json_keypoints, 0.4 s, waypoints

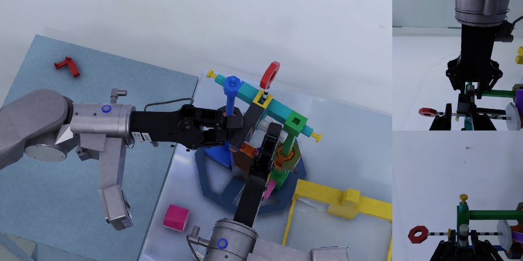R 460 -31 244, 100 -5 0, 0 0 -100, 24. L 447 22 262, 21 -97 10, -2 -10 -99, 29. Camera 104 -29 1031, 39 12 -91, 29 -96 0
{"right": {"points": [340.2, -25.3, 244.1, 460.0, -31.3, 266.1, 460.0, -31.4, 222.2]}, "left": {"points": [422.1, 138.8, 250.0, 446.8, 19.6, 237.4, 447.9, 24.6, 285.8]}}

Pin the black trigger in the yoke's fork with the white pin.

{"right": {"points": [304.6, -24.2, 236.3, 422.6, -28.7, 267.1, 425.6, -32.4, 222.7]}, "left": {"points": [416.0, 167.7, 246.7, 441.4, 48.5, 233.5, 442.4, 53.6, 282.7]}}
